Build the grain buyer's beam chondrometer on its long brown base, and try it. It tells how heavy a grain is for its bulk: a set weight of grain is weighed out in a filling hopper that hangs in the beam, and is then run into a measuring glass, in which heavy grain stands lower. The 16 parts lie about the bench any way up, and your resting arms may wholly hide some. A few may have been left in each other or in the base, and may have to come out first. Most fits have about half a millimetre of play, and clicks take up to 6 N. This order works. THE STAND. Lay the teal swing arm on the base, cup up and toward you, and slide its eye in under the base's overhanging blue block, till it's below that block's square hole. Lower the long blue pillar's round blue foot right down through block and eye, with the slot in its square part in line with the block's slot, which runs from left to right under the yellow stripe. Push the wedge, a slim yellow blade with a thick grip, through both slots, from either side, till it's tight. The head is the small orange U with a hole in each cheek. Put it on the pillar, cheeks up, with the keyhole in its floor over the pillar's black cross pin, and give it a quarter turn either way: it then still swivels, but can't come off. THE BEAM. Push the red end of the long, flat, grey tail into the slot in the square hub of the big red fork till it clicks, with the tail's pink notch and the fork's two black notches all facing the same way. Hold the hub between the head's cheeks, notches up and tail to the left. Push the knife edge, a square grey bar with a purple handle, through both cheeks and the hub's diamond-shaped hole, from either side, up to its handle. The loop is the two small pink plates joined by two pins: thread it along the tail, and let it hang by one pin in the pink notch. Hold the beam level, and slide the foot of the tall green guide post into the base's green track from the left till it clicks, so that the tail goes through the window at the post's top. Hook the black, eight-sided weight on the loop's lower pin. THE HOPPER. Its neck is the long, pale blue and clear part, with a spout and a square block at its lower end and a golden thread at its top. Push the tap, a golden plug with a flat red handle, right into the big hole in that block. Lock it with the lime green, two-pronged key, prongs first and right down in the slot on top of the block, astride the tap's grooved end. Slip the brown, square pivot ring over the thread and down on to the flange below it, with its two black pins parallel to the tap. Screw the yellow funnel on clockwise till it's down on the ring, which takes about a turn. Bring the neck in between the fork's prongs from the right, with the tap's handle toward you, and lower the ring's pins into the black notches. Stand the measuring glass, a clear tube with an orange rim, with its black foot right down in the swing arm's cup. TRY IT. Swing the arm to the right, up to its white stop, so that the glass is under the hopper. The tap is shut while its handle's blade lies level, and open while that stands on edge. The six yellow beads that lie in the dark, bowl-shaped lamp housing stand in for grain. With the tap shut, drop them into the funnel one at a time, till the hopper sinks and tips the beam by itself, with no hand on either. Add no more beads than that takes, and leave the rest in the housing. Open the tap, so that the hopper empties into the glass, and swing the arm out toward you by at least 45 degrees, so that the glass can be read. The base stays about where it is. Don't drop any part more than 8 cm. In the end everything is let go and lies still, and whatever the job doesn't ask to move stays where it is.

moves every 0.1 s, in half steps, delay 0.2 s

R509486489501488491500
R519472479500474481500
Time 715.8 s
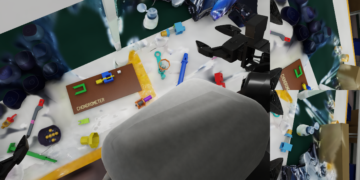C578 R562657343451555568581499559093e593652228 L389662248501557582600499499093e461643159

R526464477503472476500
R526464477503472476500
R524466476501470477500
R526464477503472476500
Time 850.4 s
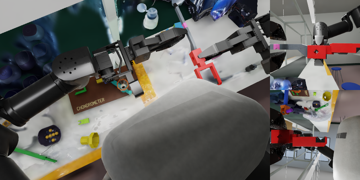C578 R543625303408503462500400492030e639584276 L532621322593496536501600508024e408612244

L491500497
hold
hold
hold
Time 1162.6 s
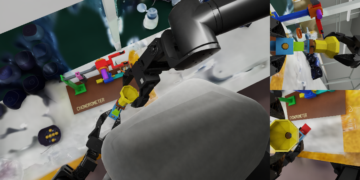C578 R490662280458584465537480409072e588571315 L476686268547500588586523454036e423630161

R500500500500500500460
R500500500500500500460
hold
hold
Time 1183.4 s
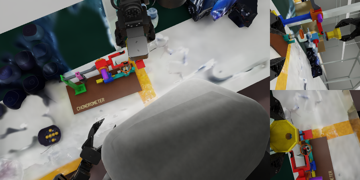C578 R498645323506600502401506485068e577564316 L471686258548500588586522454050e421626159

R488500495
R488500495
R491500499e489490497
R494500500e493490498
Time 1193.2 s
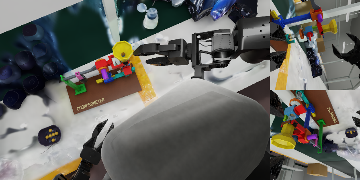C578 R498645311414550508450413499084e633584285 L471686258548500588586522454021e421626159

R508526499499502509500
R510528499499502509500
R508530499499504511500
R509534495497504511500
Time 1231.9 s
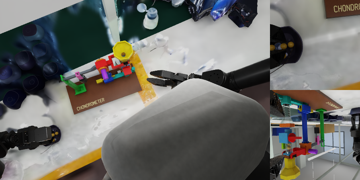C578 R508681306402492517508400502084e616611295 L401710242521598503521499402014e392586179

L497482505
L501496502
hold
hold
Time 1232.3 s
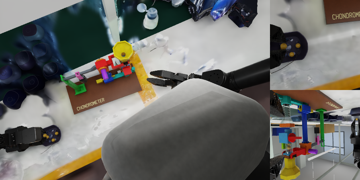C578 R508681306402492517508400502084e616611295 L399700242520598505521500402014e394580174

hold
L522482535505510496490e496504508
L587434613522538489490e490518528
L665362695542574487490e480530557
L620396638531554492490e486520542
L642356629540570500490e485518557
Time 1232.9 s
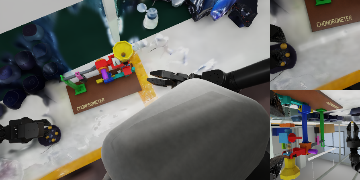C578 R508681306402492517508400502084e616611295 L411691256527596509502508400014e393582178

L695288623555610514490e482516588
L647334592545580509490e488510569
L618346546548578525490e492496572
L630320519561602548490e494486594
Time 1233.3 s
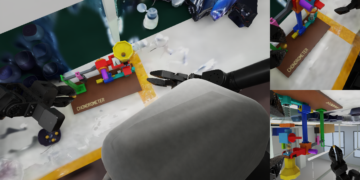C578 R508681306402492517508400502084e616611295 L443658282534592519447535423014e389586192

L630306511573606558490e500474605
L578358500564576555490e503470583
L544416499541546537490e506476551
L519466500518518515490e503488522
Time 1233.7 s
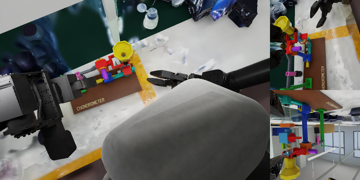C578 R508681306402492517508400502084e616611295 L465626285521590538405528487014e389583207

L504492501505504503490
L500498500
hold
hold
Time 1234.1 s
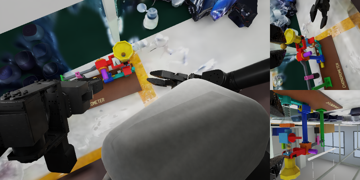C578 R508681306402492517508400502084e616611295 L469618285517587547402517504014e389581213

L506506519e503506516
L520524563501500496490e511518560
L542556611498498494490e527536603
L561590632496498495490e546552632
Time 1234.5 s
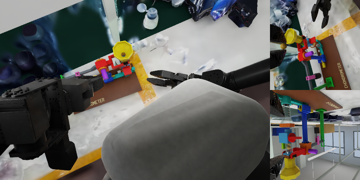C578 R508681306402492517508400502084e616611295 L469618286517586548401517504014e389581214

L577614622496502499490e562560629
L574612594494504502490e566556607
L555580554495502504490e549538568
L525538519e522516529
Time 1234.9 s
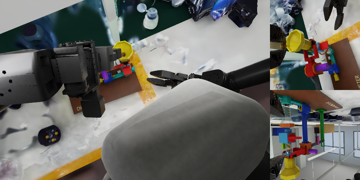C578 R508681306402492517508400502084e616611295 L481636314517585549402518503014e398591238

L507510502
hold
hold
hold
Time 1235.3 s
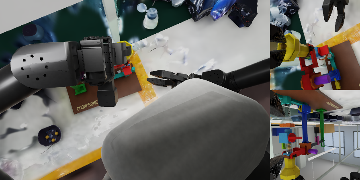C578 R508681306402492517508400502084e616611295 L486643319517587547402517504014e404595246

hold
hold
L498500501500500500514
L498500501500500500507
L500500500500500500505
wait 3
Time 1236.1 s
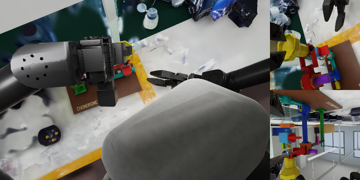C578 R508681306402492517508400502084e616611295 L486643319517587547402517503021e404595246

hold
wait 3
L490486488e489492487
L465448457499500496500e466474454
L440406416500498494500e442456411
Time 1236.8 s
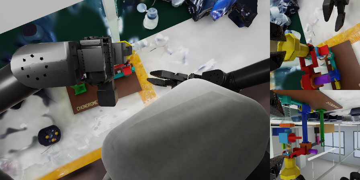C578 R508681306402492517508400502084e616611295 L486643319517587547402517503021e404595246

L426386387e436444378
L433398368505500503500e447444366
L446424379506500506500e465456377
L466458419504500507500e482472418
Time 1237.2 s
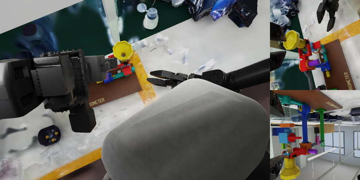C578 R508681306402492517508400502084e616611295 L475626299519587545402520503021e393586228

L485484467e493488466
L496496495
hold
hold
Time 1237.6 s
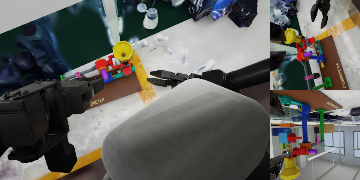C578 R508681306402492517508400502084e616611295 L469618285517587547402517503021e389581213

hold
L491508505498498501500e499502498
L468534519492494501500e499510496
L433576532484488503500e499520490
L397622531475480506500e499528484
L364670508463476510500e500534479
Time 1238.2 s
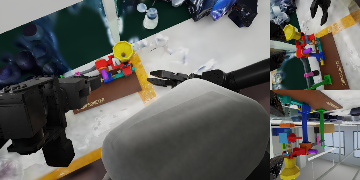C578 R508681306402492517508400502084e616611295 L464623288514588545401516500021e389582212

L338708468454476515500e500536475
L321728414445478520500e501536470
L321726360440482521500e502532468
L333702320440486521500e502528468
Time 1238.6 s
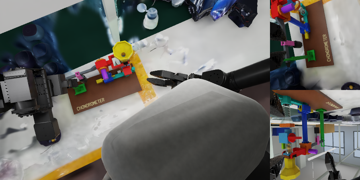C578 R508681306402492517508400502084e616611295 L435658287499597523401503483021e389588208

L356660307445490520500e503522470
L393610330454494515500e503516476
L437560388471496509500e502508487
L477522453489498504500e500502494
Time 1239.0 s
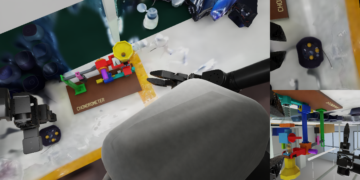C578 R508681306402492517508400502084e616611295 L403694254484597483404480479021e389594202

L496504489
hold
hold
hold
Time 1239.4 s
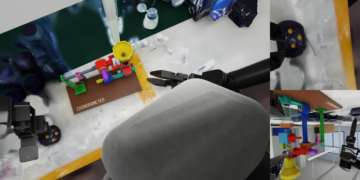C578 R508681306402492517508400502084e616611295 L397700244481595475405476480021e390595201

L496522495e501506502
L488560483e504516505
L488570476e504518505
L496538480e503510503
L502510493
hold
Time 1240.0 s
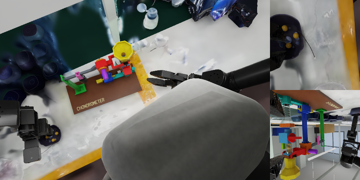C578 R508681306402492517508400502084e616611295 L395709241481595475405476480021e390597202

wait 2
L500506500
L499508498
L499508496
L499508496
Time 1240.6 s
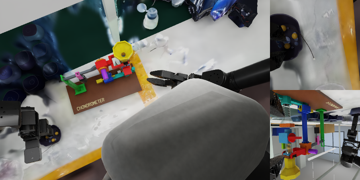C578 R508681306402492517508400502084e616611295 L395710241481595475405476480021e390597202

L499510496
L499506498
L499506498
L497508499
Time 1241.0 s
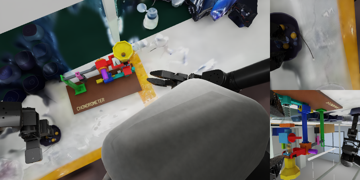C578 R508681306402492517508400502084e616611295 L395711240481595475405476480021e390598202

L497510497
L499508496
L499508496
L499506496
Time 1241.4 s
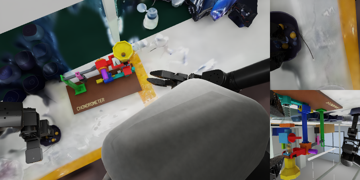C578 R508681306402492517508400502084e616611295 L395713240481595475405476480021e390598203

L499504498
hold
hold
hold
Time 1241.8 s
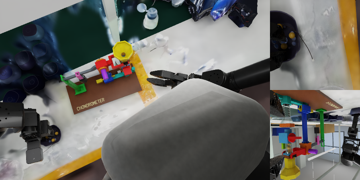C578 R508681306402492517508400502084e616611295 L395714240481595475405476480021e390598203

L499502498500500500479
L499500498500500500479
L500500500500500500486
L500500500500500500486
L500500500500500500486
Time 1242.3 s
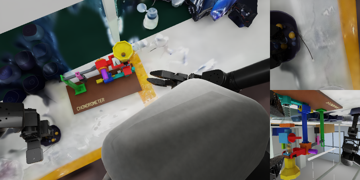C578 R508681306402492517508400502084e616611295 L395714240481595475405476480014e390598203

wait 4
L504482505e499494496
L511444515e496484493
L515412529e494474489
L510424530e497478490
L504464518e498490494
L499490504
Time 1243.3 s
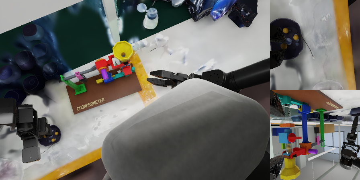C578 R508681306402492517508400502084e616611295 L397702242481595474405476480014e390596202

hold
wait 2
L518486530507502496490e499498504
L563444599524510488490e500494519
L624382679545520482490e498486539
